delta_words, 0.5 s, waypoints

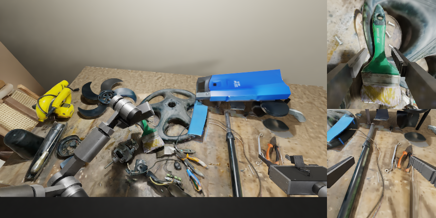R 413 558 250, 3 63 77, 100 -2 -2, 92. L -108 650 483, 16 90 40, 91 -29 29, 42. Base. Camera 731, 0 75 66, 100 1 0

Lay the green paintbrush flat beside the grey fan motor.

R right 0 L right 4 down 27 away 13 tipnear 1 close 2
